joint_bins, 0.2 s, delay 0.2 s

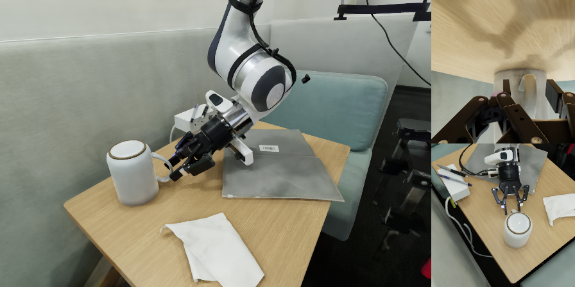R joints 29 56 -23 -106 128 121 -152, 643 206 36, 48 70 -53, -83 57 0, 45. Camera 350 491 353, 44 -73 -52, -86 -51 0

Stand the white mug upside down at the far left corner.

134 117 121 116 125 127 128 130
